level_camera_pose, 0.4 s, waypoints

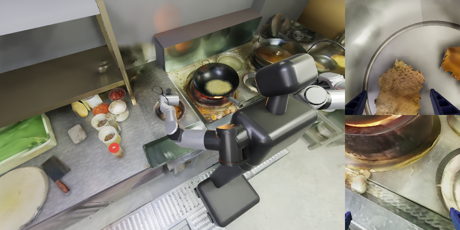R 767 857 806, -69 57 44, 54 0 84, 103. L -55 1030 705, -13 93 36, 95 0 33, 68. Camera 1048, 0 84 55, 100 0 0
R692714452431557544554500584103 L486757426487593536595500533068

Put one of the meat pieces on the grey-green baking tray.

L486759426488593535595500532067
